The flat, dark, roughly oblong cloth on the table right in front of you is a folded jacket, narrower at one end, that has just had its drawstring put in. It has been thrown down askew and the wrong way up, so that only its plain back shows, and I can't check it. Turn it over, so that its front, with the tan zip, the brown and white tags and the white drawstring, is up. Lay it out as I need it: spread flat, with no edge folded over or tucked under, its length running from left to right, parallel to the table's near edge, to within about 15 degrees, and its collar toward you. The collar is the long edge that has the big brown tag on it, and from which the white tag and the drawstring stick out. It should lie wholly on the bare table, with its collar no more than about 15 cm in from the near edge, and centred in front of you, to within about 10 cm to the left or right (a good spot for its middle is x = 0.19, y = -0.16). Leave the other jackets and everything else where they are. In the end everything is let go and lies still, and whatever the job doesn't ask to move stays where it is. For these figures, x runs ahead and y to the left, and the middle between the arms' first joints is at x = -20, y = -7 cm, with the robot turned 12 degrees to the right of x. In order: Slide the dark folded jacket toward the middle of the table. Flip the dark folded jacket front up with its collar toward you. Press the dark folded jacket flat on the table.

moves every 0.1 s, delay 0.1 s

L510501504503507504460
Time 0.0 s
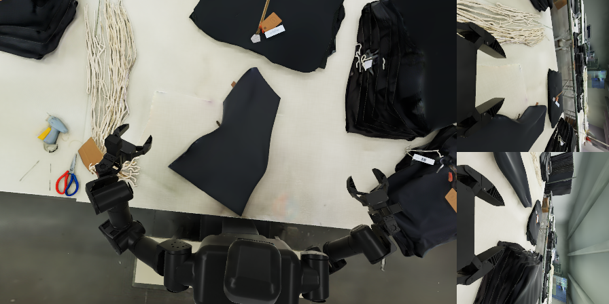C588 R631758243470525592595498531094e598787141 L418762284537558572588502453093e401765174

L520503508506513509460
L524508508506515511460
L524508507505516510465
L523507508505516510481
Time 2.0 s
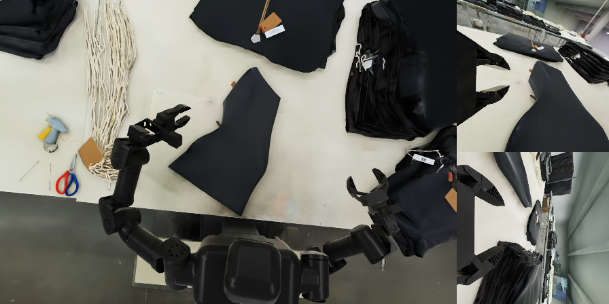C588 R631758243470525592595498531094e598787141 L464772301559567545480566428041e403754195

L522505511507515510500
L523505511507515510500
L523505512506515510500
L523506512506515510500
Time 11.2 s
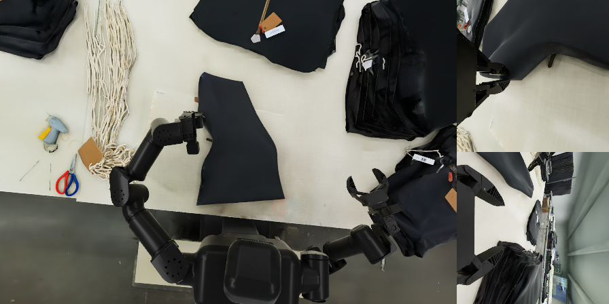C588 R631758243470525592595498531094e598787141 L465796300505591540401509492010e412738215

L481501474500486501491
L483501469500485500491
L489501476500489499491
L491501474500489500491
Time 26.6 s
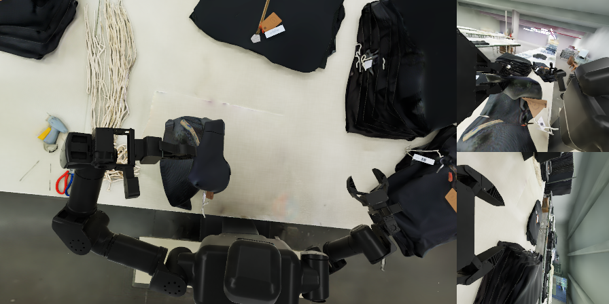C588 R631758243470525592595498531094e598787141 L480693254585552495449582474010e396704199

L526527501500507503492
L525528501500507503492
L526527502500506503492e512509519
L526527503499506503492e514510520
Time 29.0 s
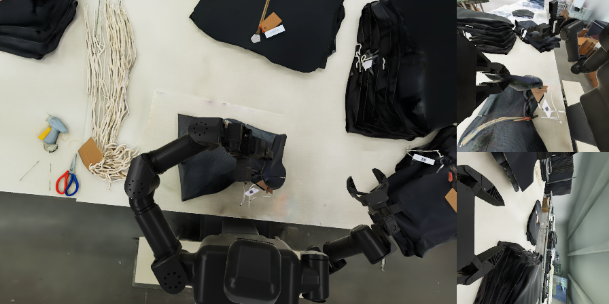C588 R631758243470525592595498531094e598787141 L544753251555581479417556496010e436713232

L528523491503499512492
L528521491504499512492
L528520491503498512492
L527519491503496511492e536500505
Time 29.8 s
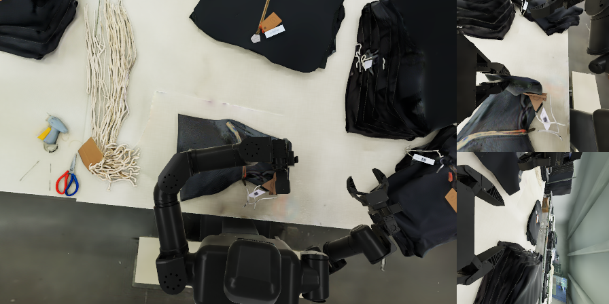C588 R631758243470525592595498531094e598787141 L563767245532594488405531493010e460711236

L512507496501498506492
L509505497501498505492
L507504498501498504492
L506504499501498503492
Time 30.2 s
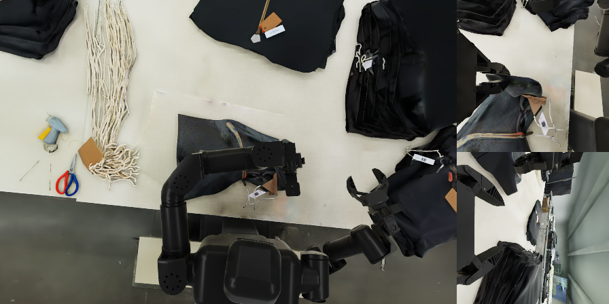C588 R631758243470525592595498531094e598787141 L567769244526596490404525490010e467710235

L505504499500499503492
L505504498500499503492
L505503498501499503492
L504503498
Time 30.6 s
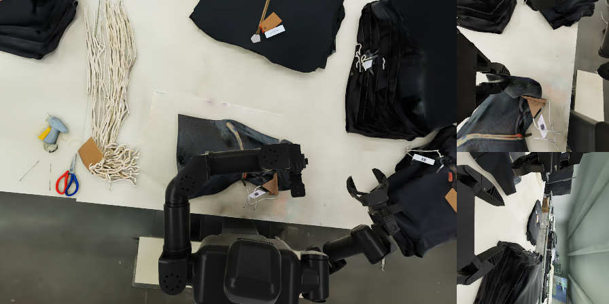C588 R631758243470525592595498531094e598787141 L569771243523597491403522489010e471710235

L502502499e504506500
Le502507500
hold
hold
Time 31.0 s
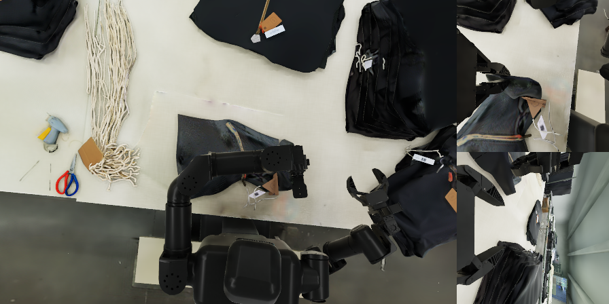C588 R631758243470525592595498531094e598787141 L570771243522597492403521489009e472710235

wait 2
R493504503500497500500e499500500
R474514510498490499500e497501501
R449529516496481498500e494502501
R427540516495474498500e491503501
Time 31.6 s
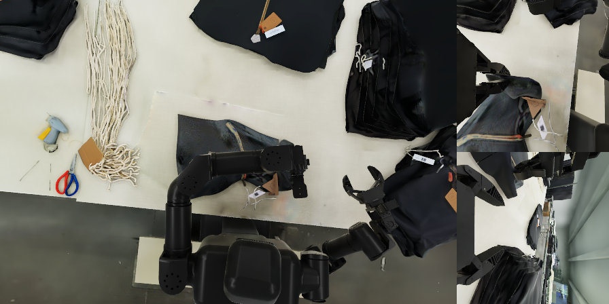C588 R621763246459528587590496544094e596788141 L570771243522597492403521489009e472711235

R413547511494469498500e489503500
R407549502494467498500e489503500
R413545493495469499500e489503499
R429536488495475500500e491502499
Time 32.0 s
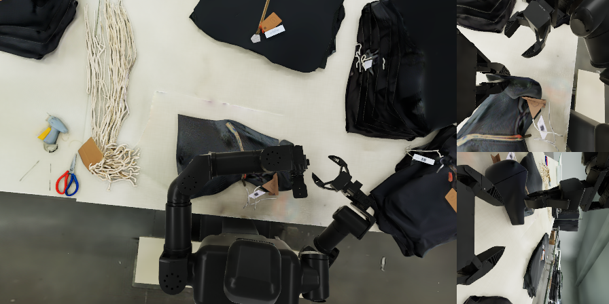C588 R586781248427535559562497578094e593789142 L570771243522597492403521489009e472711235

R455523490497484500500e494501499
R481510495499494500500e497501499
R496504498
hold
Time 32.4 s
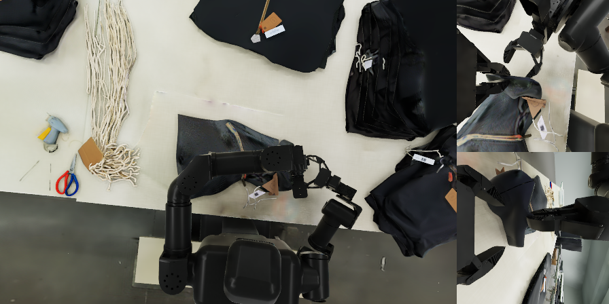C588 R575787245420537547551500586094e591789141 L570771243522597492403521489009e472711235

hold
hold
L503498500499499499514
L505497500499499497512
L508488500499500494510
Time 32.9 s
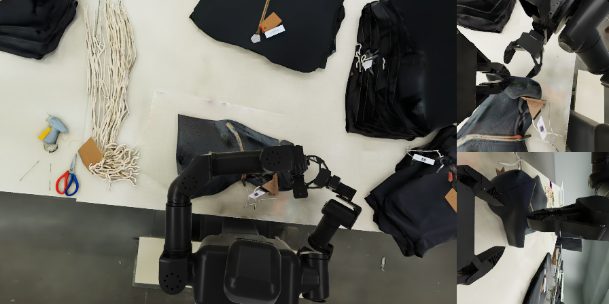C588 R575787245420537547551500586094e591789141 L571770242523597491403522488017e471711235

L509480501499500492500
L502465501499500490519
L495456502499500488518
L477454504499498489540
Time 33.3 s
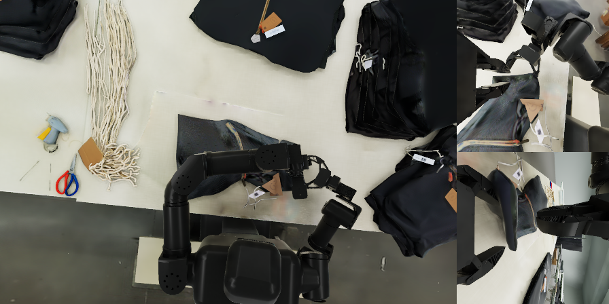C588 R575787245420537547551500586094e591789141 L572759243536593489407534488033e464710235

L462459504499497491540
L455461504500497491540e444502496
L456461503501497491537e446505493
L456463503500497491525
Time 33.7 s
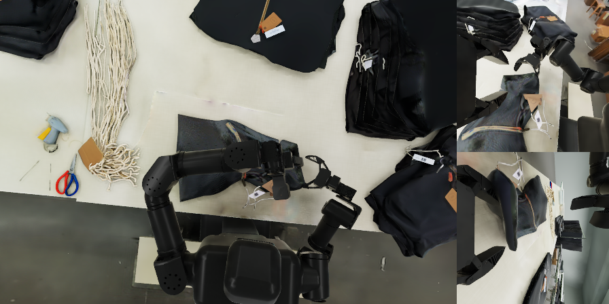C588 R575787245420537547551500586094e591789141 L553741244549587490413547483085e442708233

L455462503500497491514
L455463503500497492505
L455462503500497492500
L455462504500497491500
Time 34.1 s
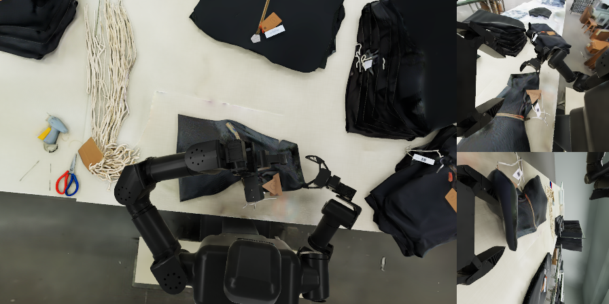C588 R575787245420537547551500586094e591789141 L537728245557582491419555479095e426709228

L455462504500496491500e464507479
L455463504500496492500e468508479
L455462504500497491500
L454462505500497491500
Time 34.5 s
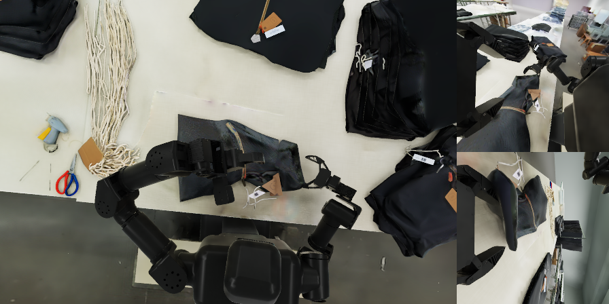C588 R575787245420537547551500586094e591789141 L519713246567574493427564476095e412711219

L454462506499496492500
L454462505500496492500
L454461505500496491500
L472476504500497494500
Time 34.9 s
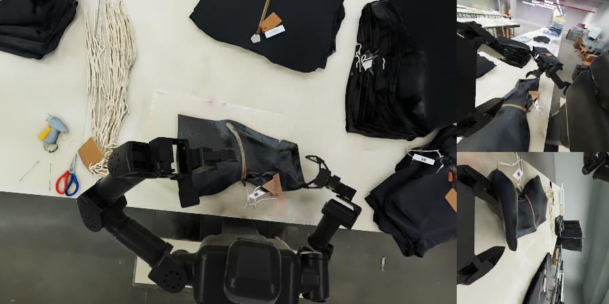C588 R575787245420537547551500586094e591789141 L500698247575566495435571472095e404711211

L491492503
hold
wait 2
R504504500500500499500
R509508500499500498500
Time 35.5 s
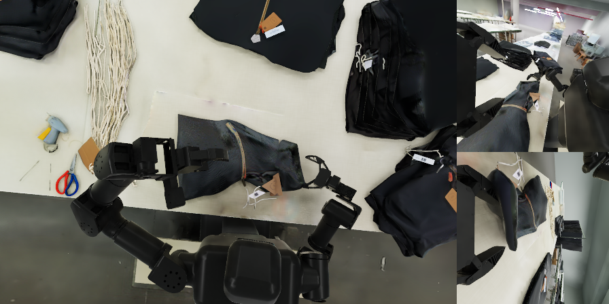C588 R576788245420537547551499586094e593788140 L498696248576565496437572471095e401711209

R512511499e522492492
R512511499499500499500e527490489
R512513497498499498500
R511511498
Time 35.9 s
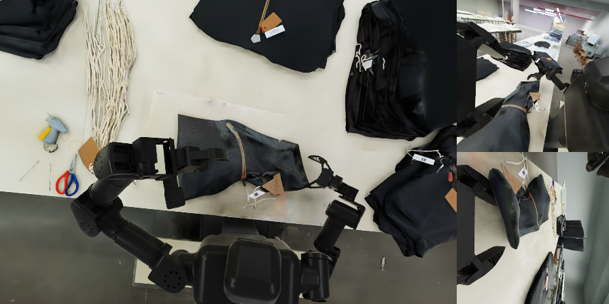C588 R580791245421539547551499586094e599786138 L498696248576565497437573471095e401711209

R512510498498500499500e519491494
R513509498498500498500e522489492
R513511497498500498500
R512510499499500499500
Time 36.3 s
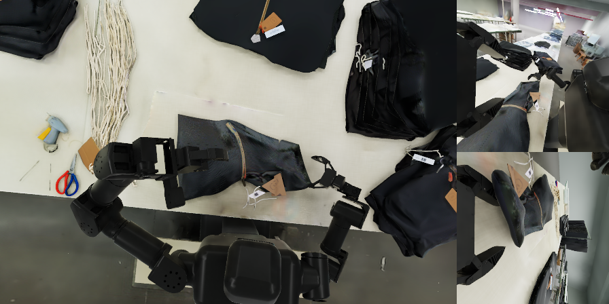C588 R584795244422542546551499586094e604783136 L498696248576565497437573471095e401711209

R513509499499500499500
R514507499499500498500e514492498
R514507499e515491497
R514508498498500498500
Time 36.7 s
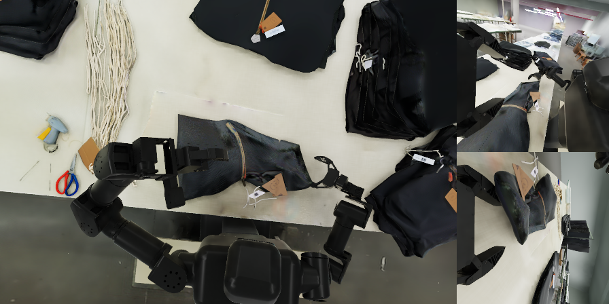C588 R589797244423544546550498586094e607782136 L498696248576565497437573471095e401711209

R514508498
R515506498499500498500
R516505499
R515504499499500499500
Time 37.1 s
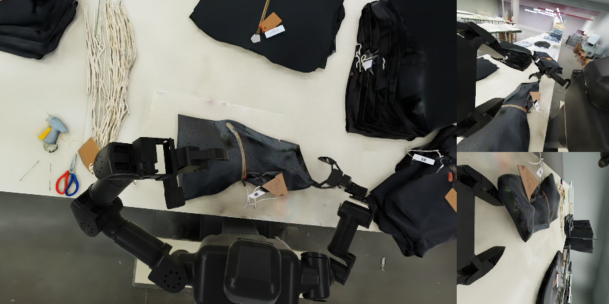C588 R595800243424546545550499586094e611780135 L498696248576565497437573471095e401711209

R515504499498500499500e514491500
R515503499e516490500
R516504498498500498500
R518494498
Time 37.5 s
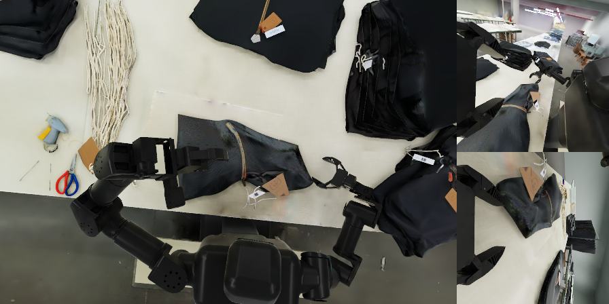C588 R600801243424548544550500586094e616777136 L498696248576565497437573471095e401711209

R521483498499500498500
R526471499499500497500
R528462499499500497500e527477502
R528456499499500496500e530473502
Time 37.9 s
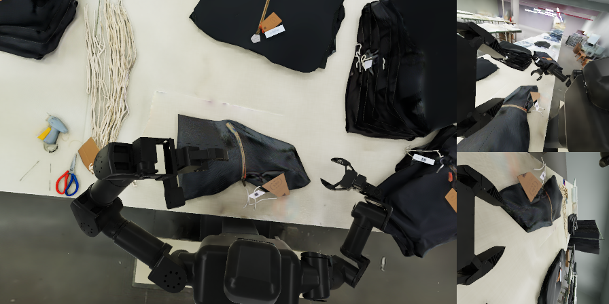C588 R609791242425550543550500587094e622772137 L498696248576565497437573471095e401711209

R527458498498501496500
R524456498498500497500
R523454499499500497500e525469504
R514471500e517478501
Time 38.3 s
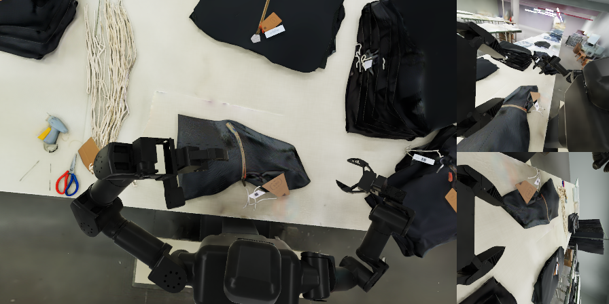C588 R619773241427555542550500587094e631763138 L498696248576565497437573471095e401711209

R506493500
R500502499
hold
hold
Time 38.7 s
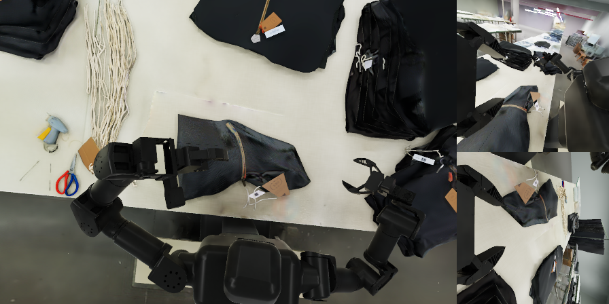C588 R620771241428556542550499586094e634759138 L498696248576565497437573471095e401711209

hold
hold
hold
hold
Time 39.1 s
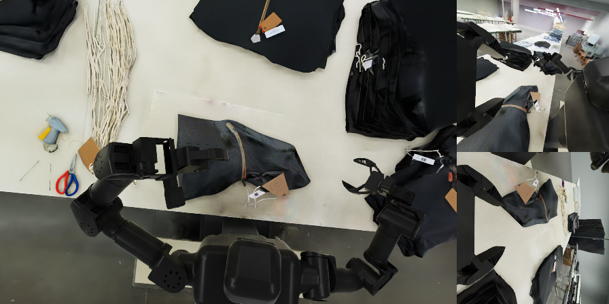C588 R620771241428556542550499586094e634759138 L498696248576565497437573471095e401711209

hold
hold
hold
hold
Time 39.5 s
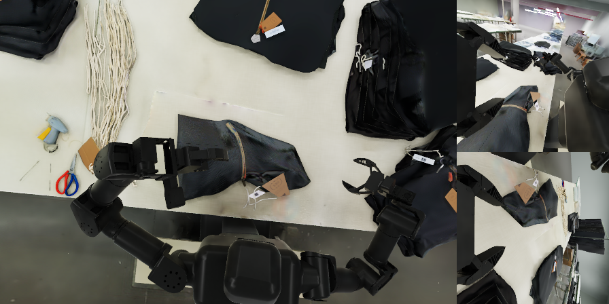C588 R620771241428556542550499586094e634759138 L498696248576565497437573471095e401711209

hold
hold
hold
hold
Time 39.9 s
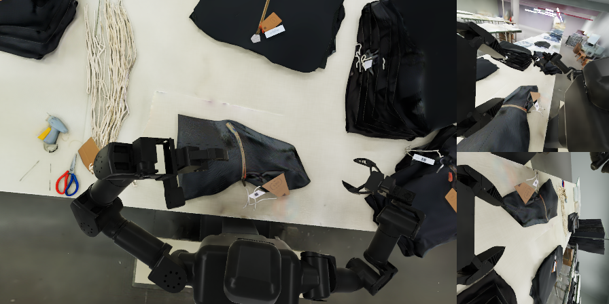C588 R620771241428556542550500586094e634759138 L498696248576565497437573471095e401711209

done
